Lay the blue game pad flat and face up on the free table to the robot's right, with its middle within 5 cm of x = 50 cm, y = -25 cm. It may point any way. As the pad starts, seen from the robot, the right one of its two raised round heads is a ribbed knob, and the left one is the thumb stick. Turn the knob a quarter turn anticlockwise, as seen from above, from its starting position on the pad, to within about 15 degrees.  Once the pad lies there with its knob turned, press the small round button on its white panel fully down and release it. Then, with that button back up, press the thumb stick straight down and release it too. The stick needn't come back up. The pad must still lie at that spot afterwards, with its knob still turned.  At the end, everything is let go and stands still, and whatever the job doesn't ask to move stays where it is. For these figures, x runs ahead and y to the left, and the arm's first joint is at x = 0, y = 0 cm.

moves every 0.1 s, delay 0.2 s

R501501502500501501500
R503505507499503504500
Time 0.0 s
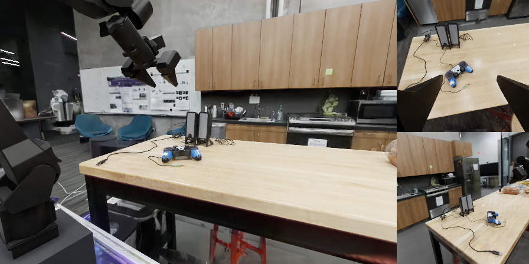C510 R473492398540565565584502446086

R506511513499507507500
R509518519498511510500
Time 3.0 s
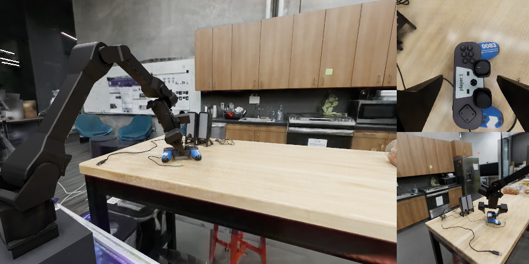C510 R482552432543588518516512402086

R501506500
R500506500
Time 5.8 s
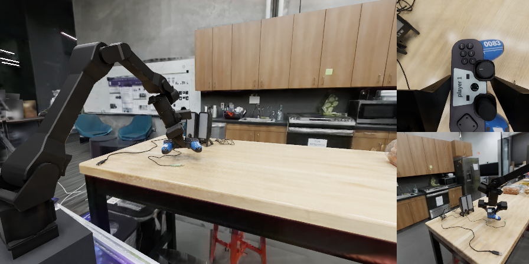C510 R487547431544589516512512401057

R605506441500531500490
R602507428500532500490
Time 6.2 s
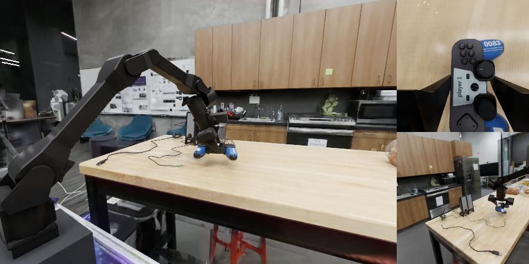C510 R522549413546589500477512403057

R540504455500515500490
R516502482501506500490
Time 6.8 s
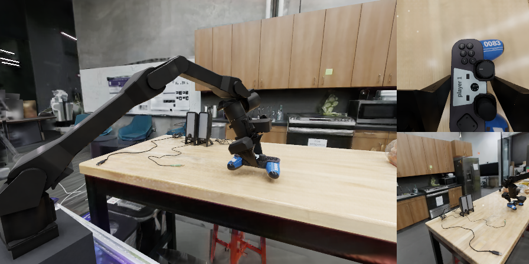C510 R545552391544589487450512414057

hold
hold
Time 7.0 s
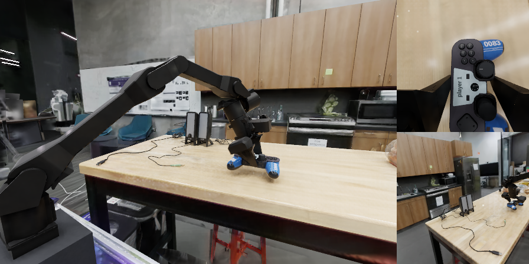C510 R545552391544589487450512414057

R500504500
R500507500
R500508500
R501506500
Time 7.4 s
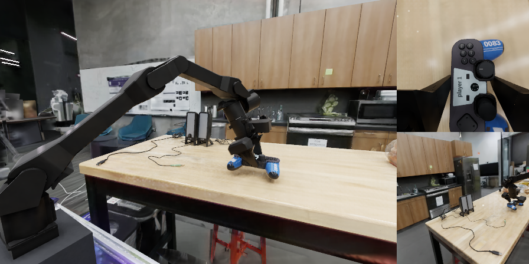C510 R545553391544589487450512414057

R501504500
R500503500
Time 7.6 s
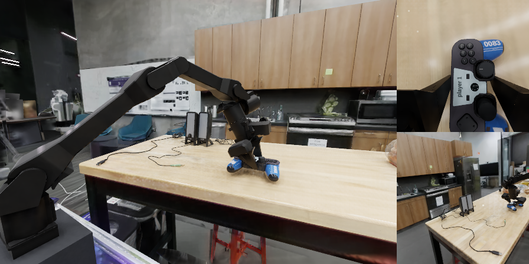C510 R545554391545589487450513414057

R500502500499500500527
R500501500499500500527
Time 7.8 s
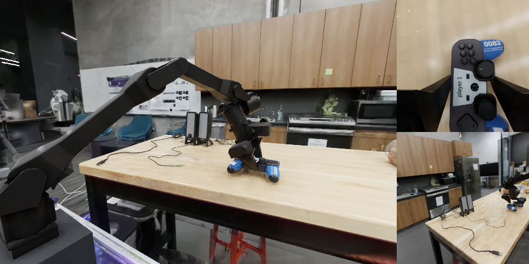C510 R545555391545589487450513414057

R500501500500500500520
hold
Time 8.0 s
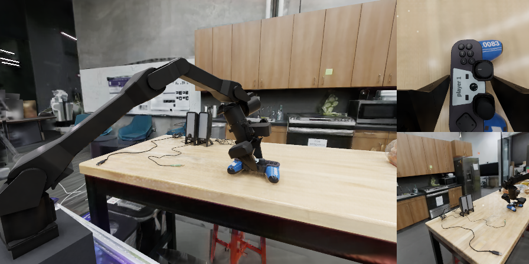C510 R545555391545588487450512414084

R499502499
hold
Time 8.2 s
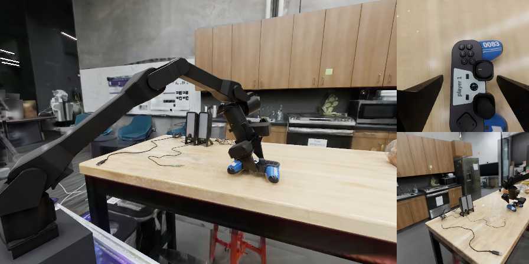C510 R545555391545589487450512414082

hold
hold
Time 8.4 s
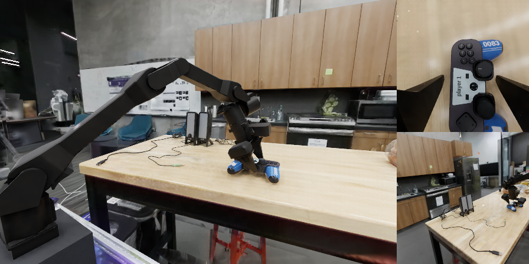C510 R545555391545589487450512414082

R501495499499498500500
R500491498497495500500
R501487497496494500500
R500487498497493501500
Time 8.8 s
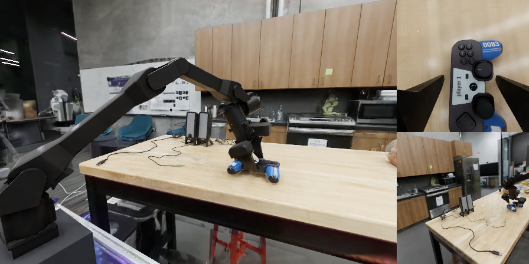C510 R545553390545588487453511412082

R500489495496492501484
R501491492496491501484
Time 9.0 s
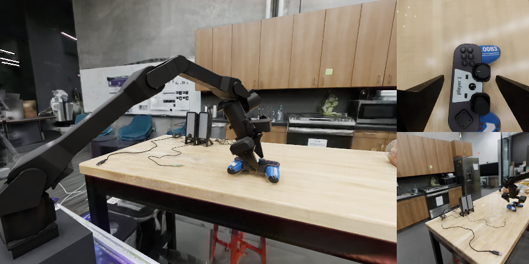C510 R545551390545588487457509410082

R501496492496493501469
R501499494497496501482
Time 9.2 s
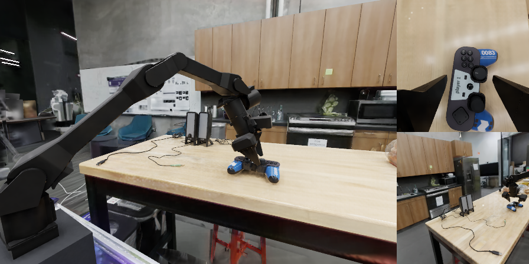C510 R546549389545588487463506407059

R499501496498497501486
R500500495498496500508
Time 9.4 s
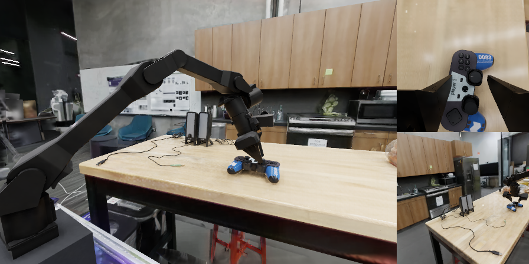C510 R546549387545588487466504406034

R500500495498496500500
R500500496
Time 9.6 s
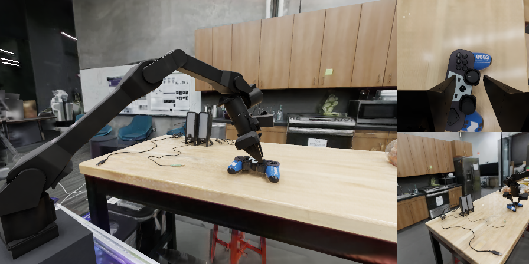C510 R546549386545588487468502405044

R500500498
hold
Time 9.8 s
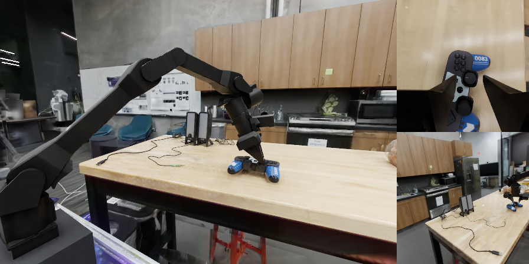C510 R546549385545588487470501405042

hold
hold
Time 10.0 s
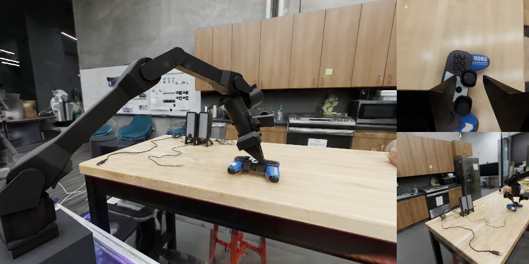C510 R546549385545588487470501405042

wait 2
R500501501500499500469
R501502502500499500469
R501501501500500500482
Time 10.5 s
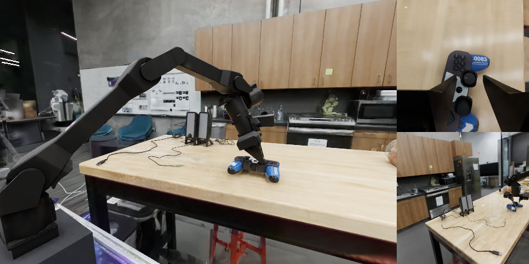C510 R546549385545588487470501405035

R500501501500500501495
R500501501500492500495
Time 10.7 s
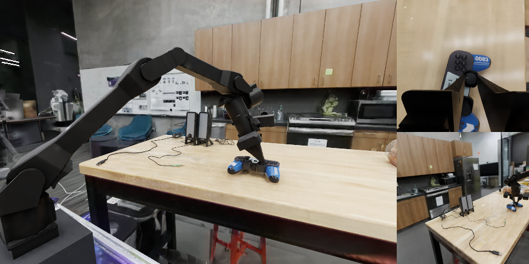C510 R546549386546588488471502404016

R500501501499483500495
R500502500499479500505
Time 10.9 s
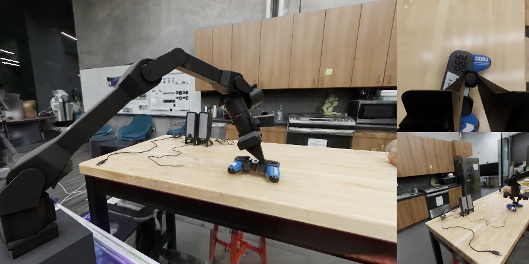C510 R546549386546588489473502404016

R499502501499479500500
R499502501499479500500
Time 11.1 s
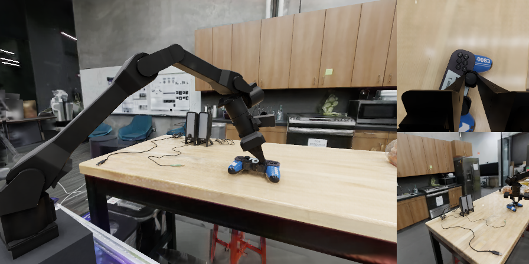C510 R546549386547588495488501401016

R499501500499479500500
R499501501499479500500
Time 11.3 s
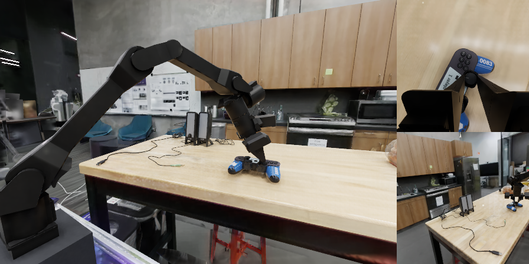C510 R546549386547588502502501400016

R499502501500479500500
R499501501499479500500
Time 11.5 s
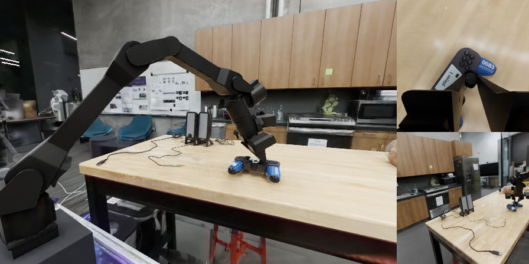C510 R546549386547588507513501401016

R498502500499479500500
R499501500499479500500
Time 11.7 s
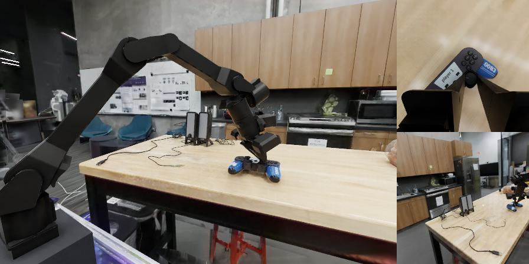C510 R546549386545588516531501405016

R499501500499479500500
R499501501499479500500
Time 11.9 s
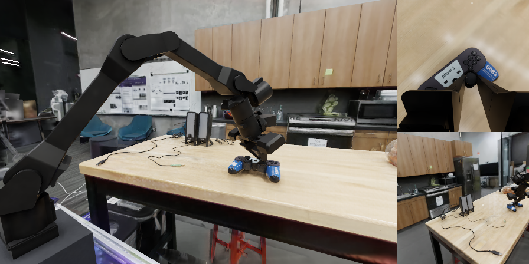C510 R546549386542588522544501410016

R498502500500479500500
R499502500499479499500
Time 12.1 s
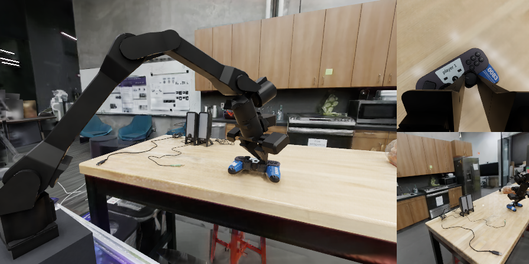C510 R546549386539588527556501417016

R499502500499479500500
R499501501499479500500
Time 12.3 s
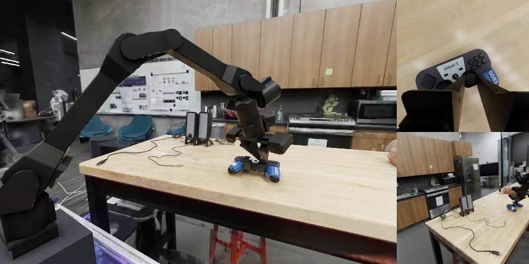C510 R546549386535588533568501427016

R499501500499479500500
R499502500499479500500
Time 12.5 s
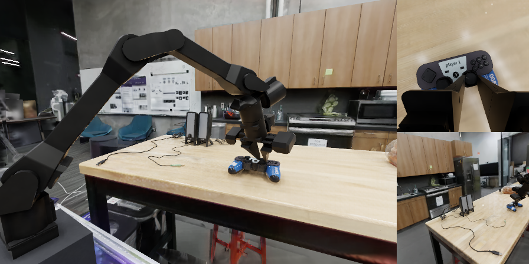C510 R546549386529588537578501437016

R499502500499479500500
R499502500499479500500
